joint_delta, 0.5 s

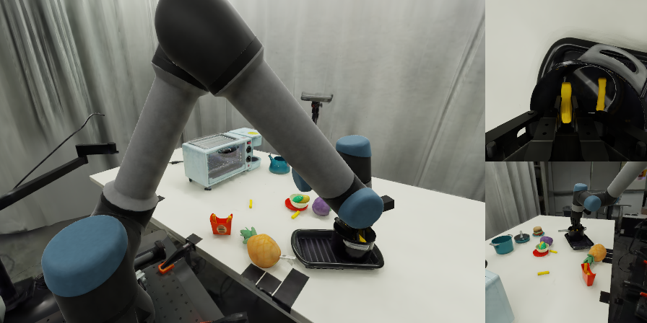R joints -208 -61 108 -152 -90 90, 620 -183 72, 22 -12 -97, -85 47 -25, 11. Camera 30 -385 509, 57 74 -36, 79 -62 -1

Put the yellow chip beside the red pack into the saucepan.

R499510502493499501489
